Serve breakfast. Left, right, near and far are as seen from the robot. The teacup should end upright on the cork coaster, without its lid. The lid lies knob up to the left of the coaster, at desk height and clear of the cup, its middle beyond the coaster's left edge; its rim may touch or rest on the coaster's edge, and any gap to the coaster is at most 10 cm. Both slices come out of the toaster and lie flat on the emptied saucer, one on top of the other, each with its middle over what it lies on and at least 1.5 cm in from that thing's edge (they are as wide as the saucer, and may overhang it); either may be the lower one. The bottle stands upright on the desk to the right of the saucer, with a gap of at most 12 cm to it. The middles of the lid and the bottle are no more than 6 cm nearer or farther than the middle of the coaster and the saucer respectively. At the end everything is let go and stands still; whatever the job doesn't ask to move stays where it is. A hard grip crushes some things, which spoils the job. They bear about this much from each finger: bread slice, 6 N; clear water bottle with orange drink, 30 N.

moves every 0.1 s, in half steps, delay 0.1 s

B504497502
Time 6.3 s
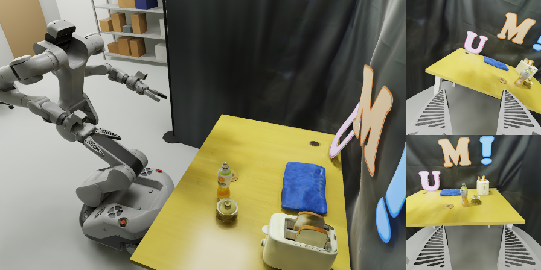C534 R396682491588537469466504406119e249640563 L437684615588537470481469407119e277641650 E500530

B508493505
B512490507
B515487508
B516486509
B517485510
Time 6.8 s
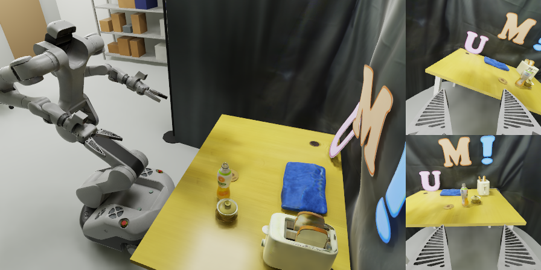C534 R398682489588537470467504406119e251640560 L438684613588537471482469407119e278641647 E500530

B517485510
B517485510
B517485509
B517485509
B517485509
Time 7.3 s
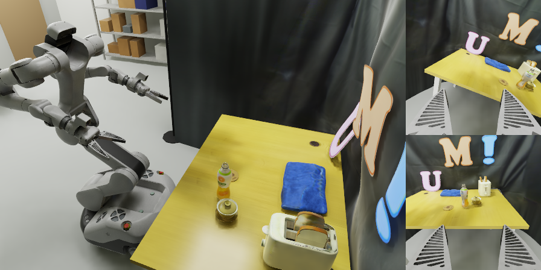C534 R404682485589537473469504405119e255640551 L440684610589537473485469406119e279641639 E500530

B517485509
B517485509
B517485509
B517485509
B517485510
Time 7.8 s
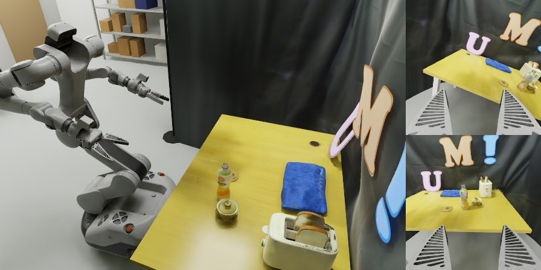C534 R409682481589537475471504404119e258640544 L443684606590537475487469406119e281641632 E500530

B517485510
B517485510
B517485509
B517485509
B516485509
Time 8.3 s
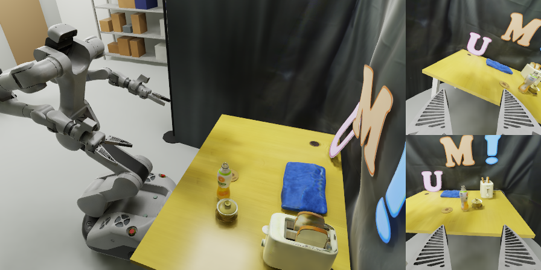C534 R415682476590537477474504404119e262640536 L445684603590537478489469406119e283641624 E500530

B516485509
B516485510
B517485509
B517485510
B517485509
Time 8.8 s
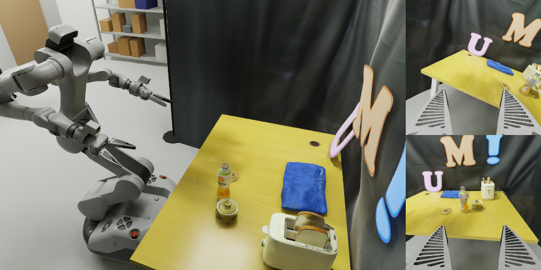C534 R420682473590537479476504403119e266640529 L447684600591537480491469405119e285641618 E500530

B517485509
B517484510
B517484509
B517484510
B517485509
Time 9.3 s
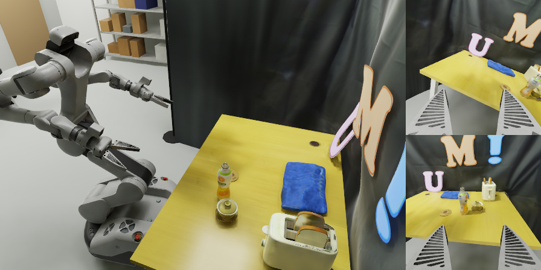C534 R425682469591537481478504402119e270640521 L450684596591537482493469405119e287641611 E500530

B517485509
B517485509
B516485509
B516485510
B516485510
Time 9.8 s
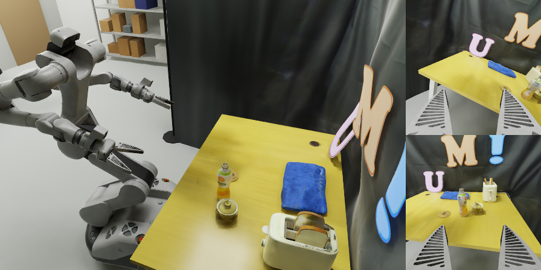C534 R432682464591537483481504402119e276640513 L453684593592537484496469405119e290641603 E500530

B517485510
B517485509
B517485509
B517484509
B517484509
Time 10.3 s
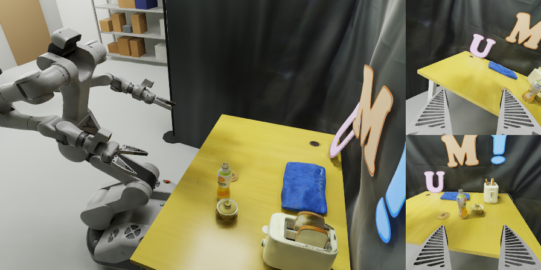C534 R437682461592537485483504402119e280640507 L456684590592537486498469405119e292641597 E500530

B517484509
B517485509
B516485510
B516485510
B516485510
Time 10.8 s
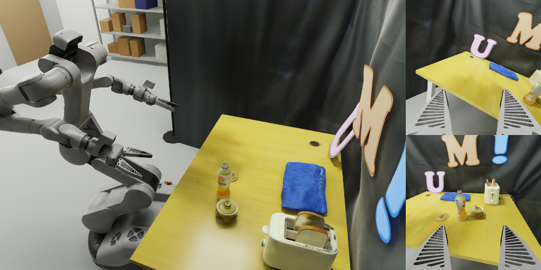C534 R443682458592537487485504401119e285640499 L459684587592537488500469405119e295641590 E500530

B516485509
B517485509
B517485509
B517485509
B517484509
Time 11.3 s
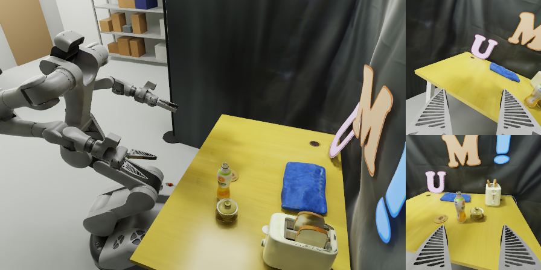C534 R449682454592537490488504401119e290640492 L462684584593537491503469405119e298641582 E500530

B516484509
B516484510
B516485510
B516485510
B517485509
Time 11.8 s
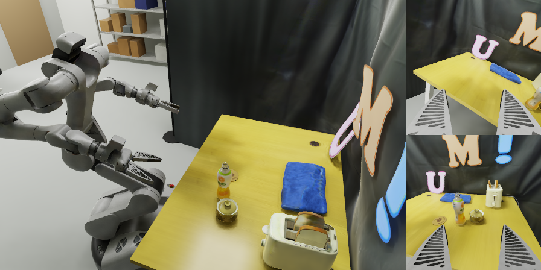C534 R455682451593537492490504401119e295640485 L464684581593537493505469405119e301641576 E500530

B517485509
B517485509
B517484509
B516484509
B516484509
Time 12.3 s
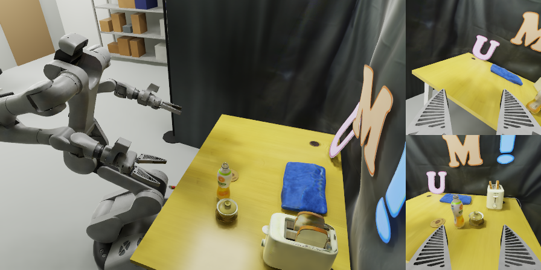C534 R461682448593537494492504400119e300640479 L468684578593537495507469405119e304641570 E500530

B516485509
B516485510
B517485510
B517485510
B517484509
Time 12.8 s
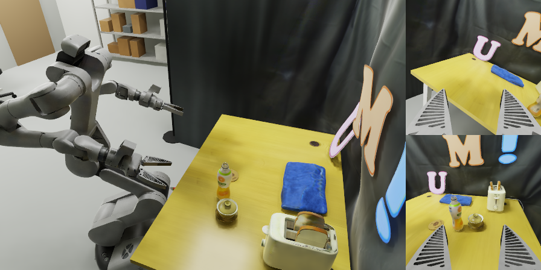C534 R467682445593537496495504400119e306640472 L471684576593537497509469405119e307641563 E500530

B516484509
B516484509
B516485509
B516485509
B516485509
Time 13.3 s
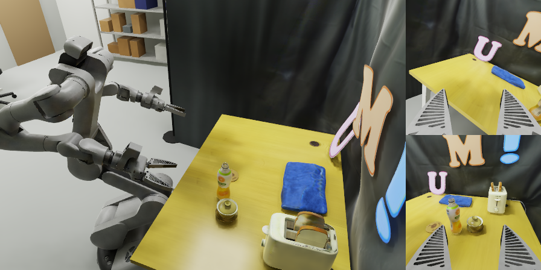C534 R473682442593537498497504400119e311640465 L474684573593537499511469406119e311641556 E500530

B516485510
B513488507
B509491504
B505494502
hold
